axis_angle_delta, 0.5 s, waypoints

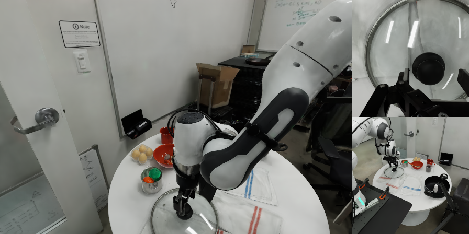R 649 189 81, -2 2 -100, -8 100 2, 72. Camera 449 517 624, 53 -71 -46, -80 -60 0

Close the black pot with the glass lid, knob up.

position: 0.9 0.0 -3.4; rotation: -0.61 -0.68 -0.40 1.3; gripper: 7.2
